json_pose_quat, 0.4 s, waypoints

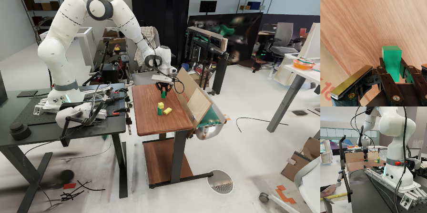R 626 60 46, 2 -1 -100, -89 45 -2, 30. Camera 433 -955 668, 13 80 -58, 99 -15 1
{"arm": {"position": [0.626, 0.060, 0.046], "rotation": [0.006, -0.526, 0.850, -0.006], "gripper": 0.030}}

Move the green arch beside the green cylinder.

{"arm": {"position": [0.512, -0.054, 0.067], "rotation": [0.000, -0.270, 0.963, 0.001], "gripper": 0.000}}
